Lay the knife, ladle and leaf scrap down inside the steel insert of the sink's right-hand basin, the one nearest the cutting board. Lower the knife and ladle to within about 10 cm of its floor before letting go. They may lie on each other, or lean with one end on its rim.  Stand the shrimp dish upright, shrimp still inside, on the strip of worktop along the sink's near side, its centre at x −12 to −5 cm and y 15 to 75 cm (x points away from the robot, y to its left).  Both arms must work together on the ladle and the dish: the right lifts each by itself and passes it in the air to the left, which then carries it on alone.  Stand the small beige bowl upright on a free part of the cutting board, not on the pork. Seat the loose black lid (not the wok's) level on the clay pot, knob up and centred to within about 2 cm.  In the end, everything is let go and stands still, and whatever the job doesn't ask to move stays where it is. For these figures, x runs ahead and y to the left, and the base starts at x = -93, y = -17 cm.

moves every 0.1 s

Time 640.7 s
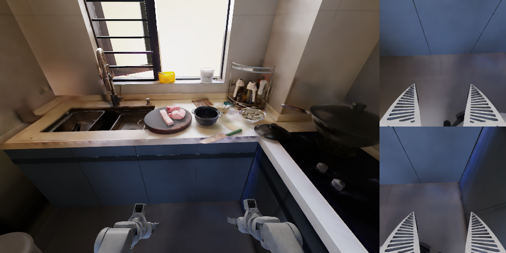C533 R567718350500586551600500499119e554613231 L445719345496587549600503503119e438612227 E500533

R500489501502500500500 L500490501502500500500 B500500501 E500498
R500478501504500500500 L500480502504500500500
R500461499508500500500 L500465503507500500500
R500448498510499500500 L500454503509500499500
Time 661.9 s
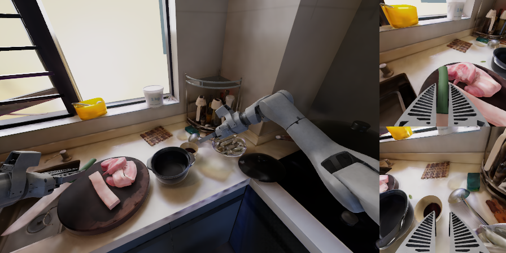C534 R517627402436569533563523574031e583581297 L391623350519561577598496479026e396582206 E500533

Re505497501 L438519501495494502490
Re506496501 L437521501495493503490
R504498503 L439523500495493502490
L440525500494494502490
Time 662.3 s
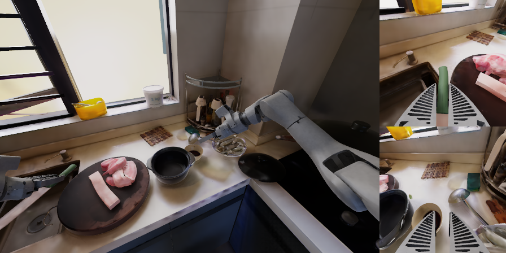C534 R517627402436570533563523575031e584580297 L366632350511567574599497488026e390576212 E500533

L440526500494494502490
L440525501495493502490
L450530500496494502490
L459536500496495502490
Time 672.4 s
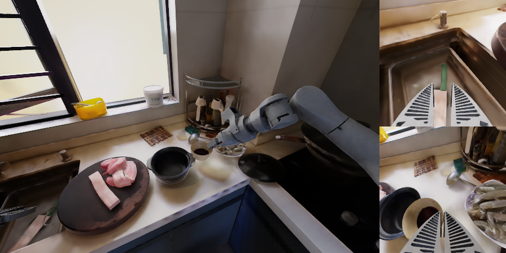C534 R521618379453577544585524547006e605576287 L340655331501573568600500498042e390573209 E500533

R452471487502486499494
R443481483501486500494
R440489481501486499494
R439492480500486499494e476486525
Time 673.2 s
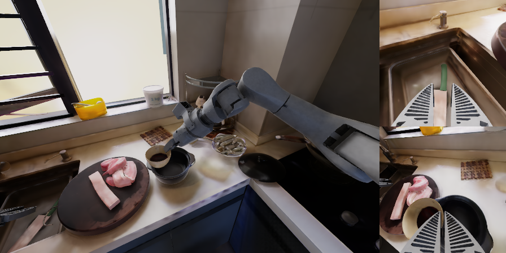C534 R474610364441576525563524574006e584568305 L340655331501573568600500498042e390573209 E500533

R438501477501489500494e464489516
R439505475500490500494e465489513
R440501480501493500494
R439505477501493500494
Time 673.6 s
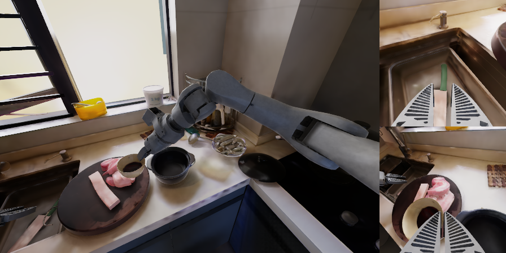C534 R452612355438576518554524581006e571565310 L340655331501573568600500498042e390573209 E500533

R439509475501493500494
R439510474501493500494
R439509473501493500494
R439509473500493500494
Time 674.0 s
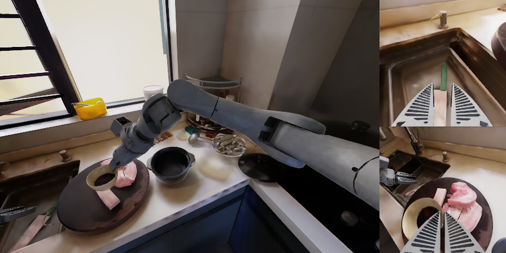C534 R426616345437576512545524586006e551564309 L340655331501573568600500498042e390573209 E500533

R439509473500493500494
R444511476501494500494
R450512477501495500494
R470519486500497500494
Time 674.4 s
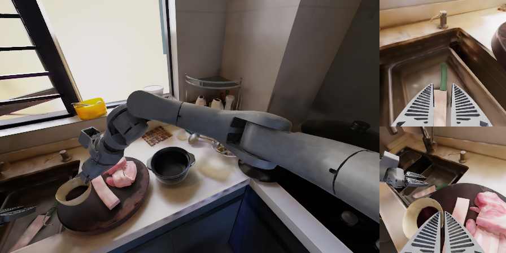C534 R405622336436576507538524589006e534562305 L340655331501573568600500498042e390573209 E500533

R487524494
R498521500
R500515498
R500511499
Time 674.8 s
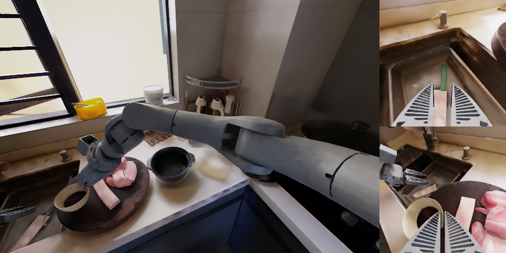C534 R403627335436576507538524589006e532563303 L340655331501573568600500498042e390573209 E500533

R501511500
R501508500501500499519
R501505500501500499519
R501503500501500500515
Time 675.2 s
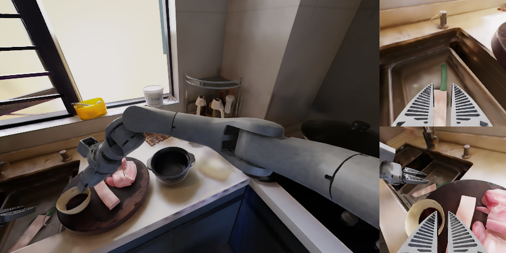C534 R403629335435576507538524590022e532564303 L340655331501573568600500498042e390573209 E500533

R501504500
R502504501
R501503501
hold
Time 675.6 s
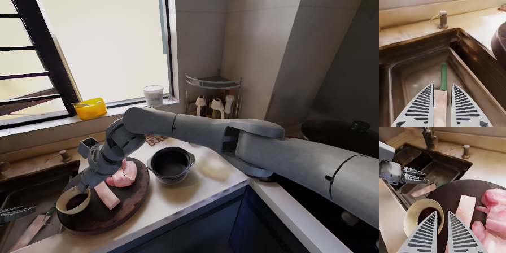C534 R403630335436576507538523590023e533564303 L340655331501573568600500498042e390573209 E500533

hold
hold
R506493499
R511487498
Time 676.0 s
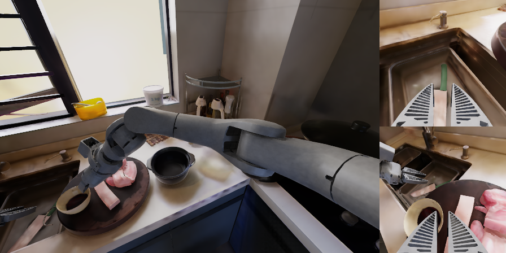C534 R404629336436576508538522590023e533565303 L340655331501573568600500498042e390573209 E500533

R522477497
R530471497499501500500
R546477506498506503510
R558487512497511506510
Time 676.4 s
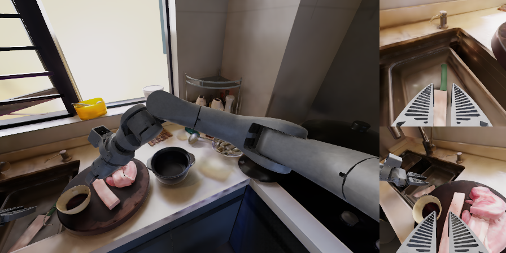C534 R418617336433574511542525587029e548568306 L340655331501573568600500498042e390573209 E500533

R567495515496514507515
R567496515495514508511
R567497516495514508514
R567497516496515508510
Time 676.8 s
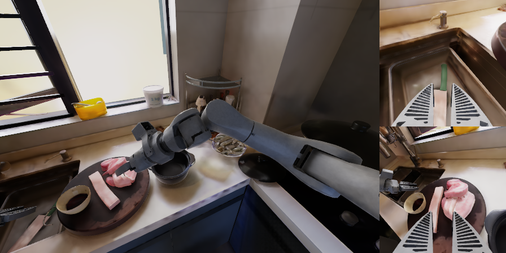C534 R440614342428567519553534578045e572579301 L340655331501573568600500498042e390573209 E500533

R567500514498516507512e562525461
R567504513500515506508e558521455
R567509510502515504508
R567511510504516503505
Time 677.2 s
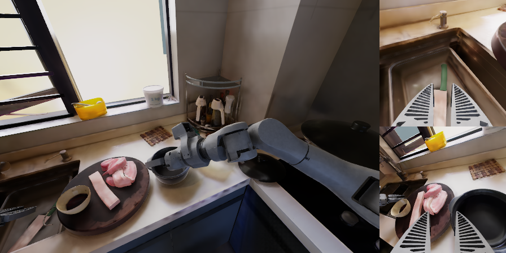C534 R470612350429559540567538563059e598586282 L340655331501573568600500498042e390573209 E500533

R566513509507516502500
R566517508509516501500
R565519506510516500500
R564520505510516499500e534489434
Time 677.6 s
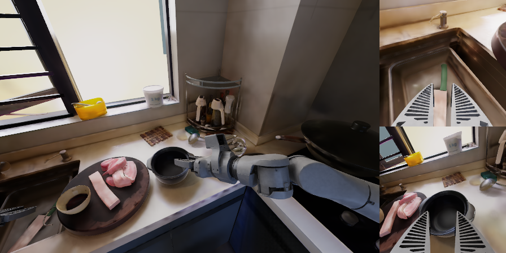C534 R497615357441549565581530551060e617585258 L340655331501573568600500498042e390573209 E500533

R563520504510516499500e526486438
R562523501509516499500
R562521502509515499500
R563519504509515498500
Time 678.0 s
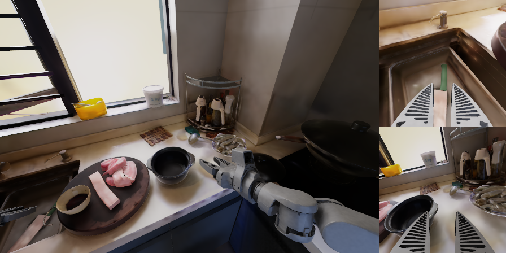C534 R519620360456538582590522538060e624579239 L340655331501573568600500498042e390573209 E500533

R566518504508516497500e503494462
R566517503508516496500e498500464
R565523496505515495500
R566518498505515495500
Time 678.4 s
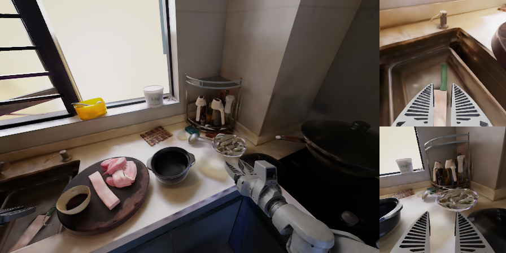C534 R550625363481528594598511517060e625577225 L340655331501573568600500498042e390573209 E500533

R566513499506515493500e493505474
R566512498506515492500e488510471
R560518493503514494500
R556514495503513494500
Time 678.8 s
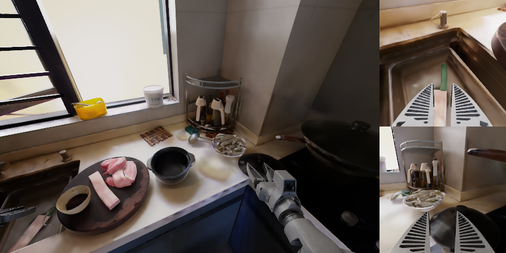C534 R575630362503521598600500497060e621579217 L340655331501573568600500498042e390573209 E500533

R541507499503509495500e487511483
R528504500502506497500e486512483
R513508496500503499500
R504505498
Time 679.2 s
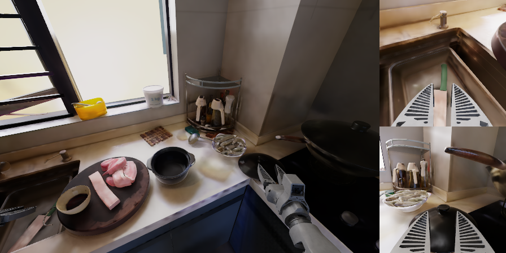C534 R585631362511518598599497489060e618583212 L340655331501573568600500498042e390573209 E500533

hold
hold
hold
R501501510 L503497510501496500500
R503503519 L506494520501492501500
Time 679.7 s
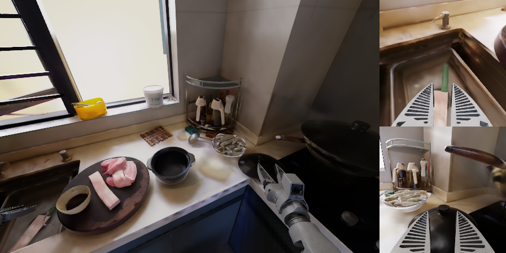C534 R585631364511517598599497490060e617584213 L339655333498573568600501502042e391576210 E500533

R505505527 L514489538502486502500
R506505531e486520512 L518484550503481503500
R505504529e486519511 L522479558505479503496
R505504525 L522477561505478503500
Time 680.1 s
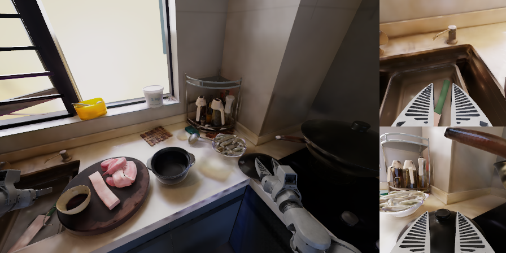C534 R587634374511517598599496490060e613590217 L345650351474571566595507530040e400591222 E500533

R503503519 L521476562505477503494
R502502514 L522474564506477503500
R500502508499500500460 L524474567507476503495
R500502503499500500460 L525474569506476503500
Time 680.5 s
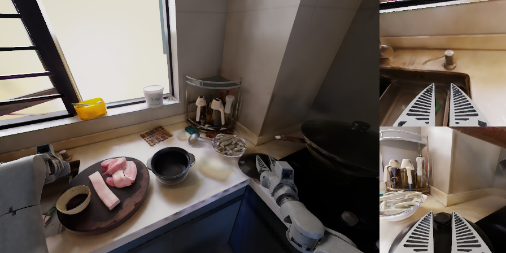C534 R588634379511517598599496490042e611593221 L351642374447564555578512561033e421604255 E500533

R500501501499500501460 L530475570505477502500
R500501501500500501460 L533474570504479502500
R499501500500500500460 L545473563497486501500
L554471556491492499500
